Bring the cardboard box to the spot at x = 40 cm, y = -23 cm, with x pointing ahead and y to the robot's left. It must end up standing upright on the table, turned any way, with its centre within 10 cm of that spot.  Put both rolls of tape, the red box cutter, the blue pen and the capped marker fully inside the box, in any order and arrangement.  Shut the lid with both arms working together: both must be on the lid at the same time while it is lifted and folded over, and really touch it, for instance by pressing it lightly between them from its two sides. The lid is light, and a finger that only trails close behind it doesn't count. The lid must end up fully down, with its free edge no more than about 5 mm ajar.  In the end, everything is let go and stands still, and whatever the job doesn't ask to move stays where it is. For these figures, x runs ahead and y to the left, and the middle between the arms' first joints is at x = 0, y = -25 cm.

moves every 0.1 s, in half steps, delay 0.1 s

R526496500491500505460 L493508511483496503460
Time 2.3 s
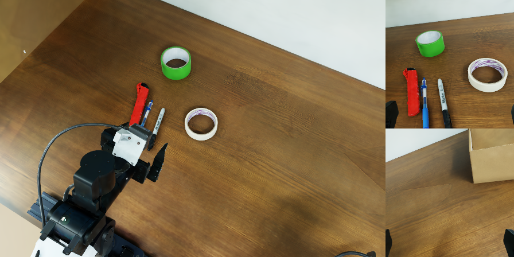C562 R594667262564536568564526427098 L476667336542530586587513453098

R551494499486500511460 L488516522466492509460
R588484502473494521460 L480518536445486513460
R607460514470482523471 L482506546436484514468
R628446525466476525483 L480506555431482514480
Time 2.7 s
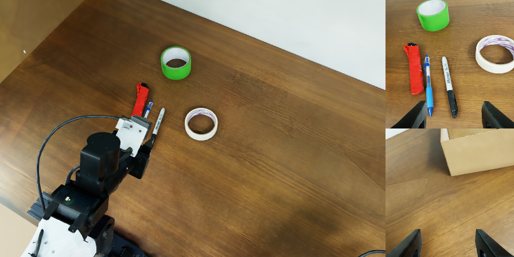C562 R606670258564553556553522418040 L472673339532554577589509456039

R637444529467472523500 L481508556428482513495
R647442522466476521500 L480508559431480514500
R655444515464480517500 L480504564433480513500
R664444512463484516500 L484500559450482510500
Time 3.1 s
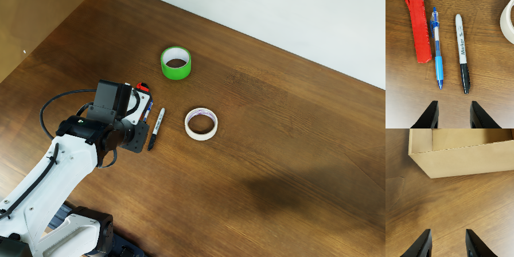C562 R628667260543579545554517418030 L467678344516589544593501464027

R670448506460486515500 L488498554465486508500
R668454498459490513500 L494492536483492503500
R667460494458492512500 L495492526496494500500
R637468491466494506500 L497490518
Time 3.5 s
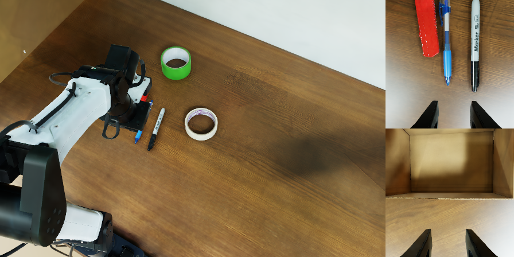C562 R652661262522593528557511419030 L466679350509597523596498471027

R612476492474494500500 L498490515
R568484489483496496500 L499490514
R542488493492498491500 L499490514
R523492491496500493500 L500494512
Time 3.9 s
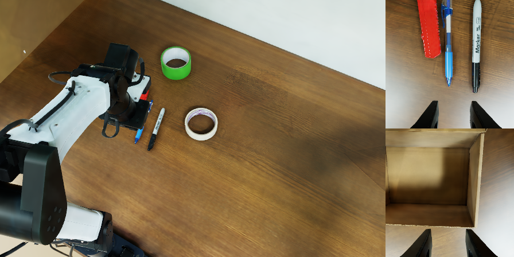C562 R666658262517597517559504420030 L466678351509597524596498471027

R514496492 L500498507
R515496493
R515498493
R512498493
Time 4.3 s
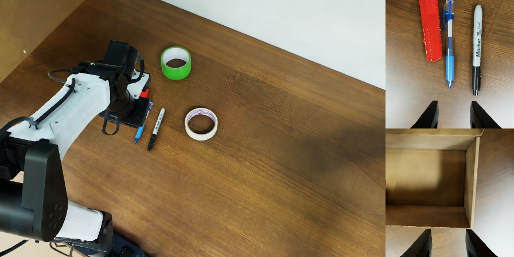C562 R667657262518597516560502420030 L465678352509597524596498472027

R507502496
R503502498
hold
hold
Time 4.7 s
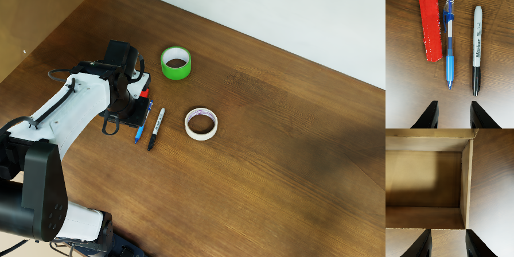C562 R669657261519597515559501419030 L465678352509597524596498472027

hold
hold
R510518496 L499522498
R520536490 L499544498
R533562485 L497574495
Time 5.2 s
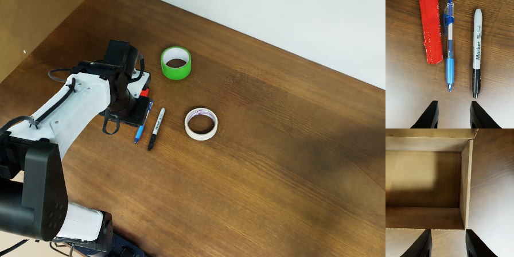C562 R670658261521597516559500419030 L466679354510596528596498472027

R533586482498502504500 L494598483490502504500
R527598486497502507500 L494598483490502504500
R518598491498500508500 L496592486490502504500
R511588498500500507500 L497578488492502502500
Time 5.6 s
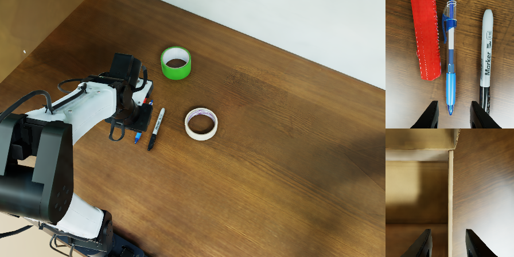C562 R677668259522596515558500419030 L466691355510596527596498473027

R507580503 L497568488492502502500
R501572506 L499546491492502502500
R499568506 L501530497495502503500
R493550504 L501518502
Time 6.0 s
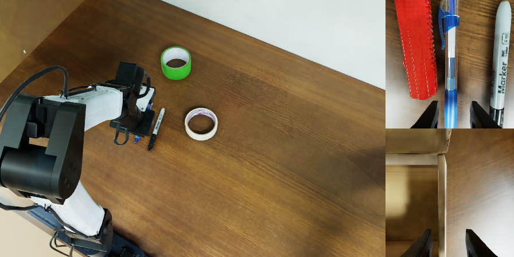C562 R680679259521597515558500419030 L466699356509596525596498473027

R490534504 L504510510
R490520504 L504504510
R490516504 L505502509
R492516502 L503500505
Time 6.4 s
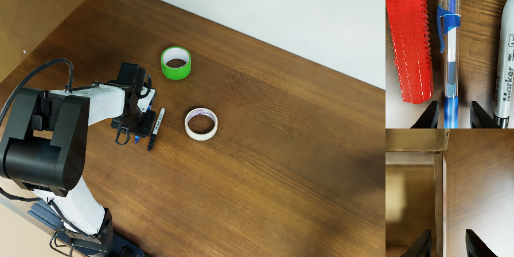C562 R680682259520597515558500419030 L467701357509597523596498473027

R492516502
R492514502
R495510503
R495504503
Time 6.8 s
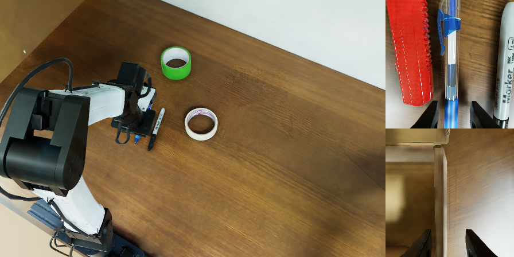C562 R679683259519597514558500419030 L467701357509597524596498473027

R498502504
hold
hold
hold
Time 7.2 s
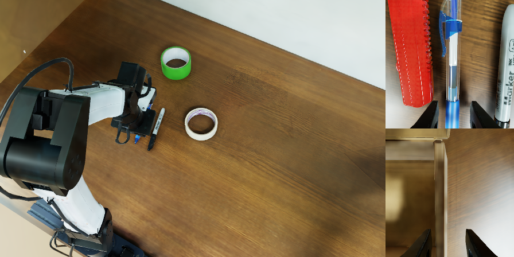C562 R679684259519597514558501419030 L466701358509597524596498473027

R501498502500500500470 L501502497500502500473
R500498500500500500470 L501502497500502500473
R500498500500500500491 L501502497497502499491
R502498499500500500495 L500502496497500499491
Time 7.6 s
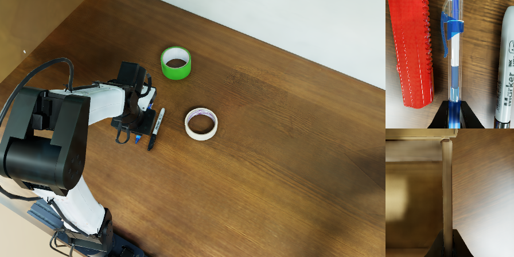C562 R679684259519597515558501419006 L466701358509597525596498473011

R502498499499500498495 L501502497497500499491
R502498499499500498495
R495476503 L502486496497502499491
R489454505 L504470495500504500491
R461428521499496498495 L507442500502508499491
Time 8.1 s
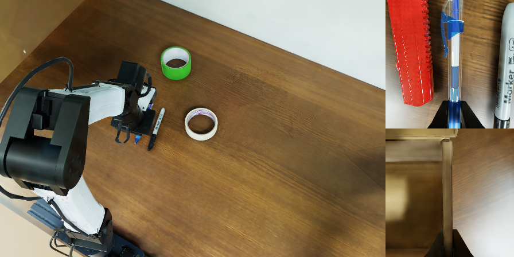C562 R678684258518597514558501418006 L466700357508597522596498472011

R441402541501492494494 L512416504506510499491
R407406566504488491494 L519386516512514497491
R385416580506486487494 L523370519514516496491
R374436582506486487494 L528368516513522494491
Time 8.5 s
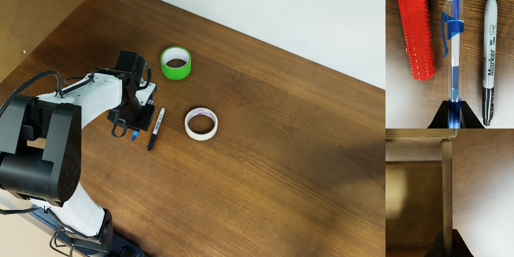C562 R667679264514598513562502422006 L466690355507598518595499468011

R372454578505488490494 L533370512513526494491
R371464572505490492494 L548376506512538493491
R371466572505492492494 L559382501514550492491
R373464573506494491494 L572396496514562492491
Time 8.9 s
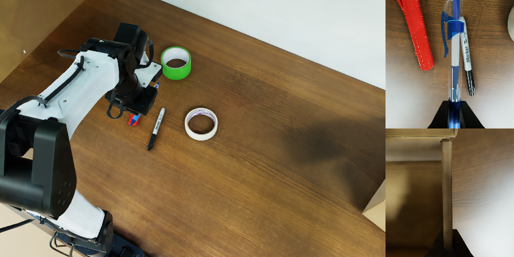C562 R644677277513598514571501429006 L471671356510598518589499455011

R374464575508494490494 L581408490512572493491
R375466572508494490494 L586428487511578491491
R375468572509496492494 L589448488509582492491
R377470571507496493494 L588472483504584495491
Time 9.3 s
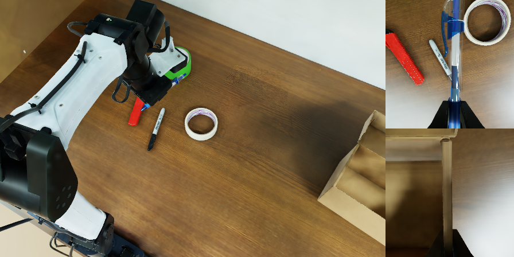C562 R618677292512598515578500438006 L484657355520597517564500423011

R377470571509496492494 L588482479502584496491
R377470571509496492494 L586488480504584495491
R377470571510498494494 L586490480505584492491
R380470571510498494494 L588492479503584493491
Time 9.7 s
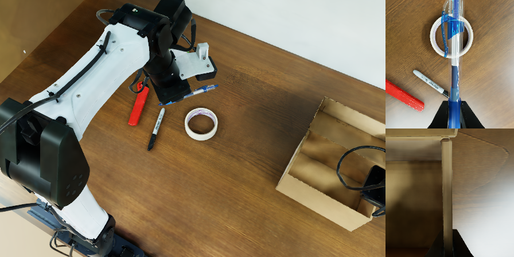C562 R595677304511598515584499445006 L497656353524597507526501403011

R381472573510498494494 L587494477503584493491
R385476580511498495494 L590496478503584493491
R388482581510498496494 L587496477503584493491
R420506561505502497494 L579494480502576492491
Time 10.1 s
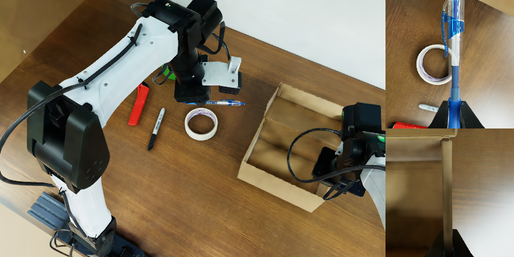C562 R576677314511598518587499451006 L508657352525597498489501401011

R449524543505504497494 L570494480502570492491
R483530527507508496494 L555492483502554492491
R500528519509508495494 L544494484502544492491
R502518503502506496494 L528492488500528493491
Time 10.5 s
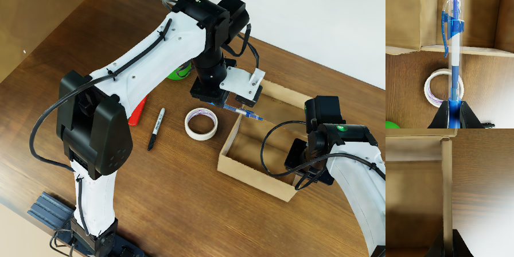C562 R567682321511597521587500451006 L519657350524597490455502411011

R501510497 L518494491499516494491
L512494493499508494491
L511494491497504495491
L510494489497502495491
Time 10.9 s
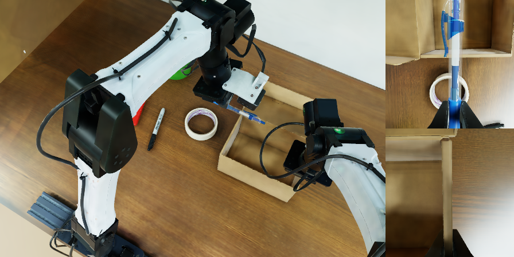C562 R567684320511597520587500451006 L520657350524597490450503413010

L510494489497502495491
L509494492497502495491
L506494494
L503496498
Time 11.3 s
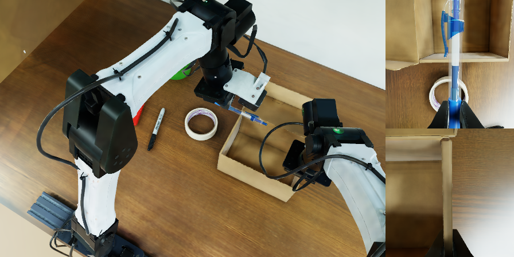C562 R567684320512597520587500450006 L521656349526596488449503414010

hold
hold
hold
hold
